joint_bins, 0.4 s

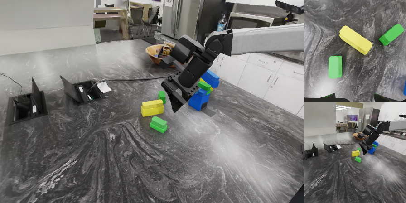R joints 13 120 109 -52 7 14, 464 97 105, 45 -2 -89, -5 -100 0, 74. Camera 298 563 454, 43 -69 -58, -83 -56 5

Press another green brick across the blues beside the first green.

137 143 143 126 130 132 253
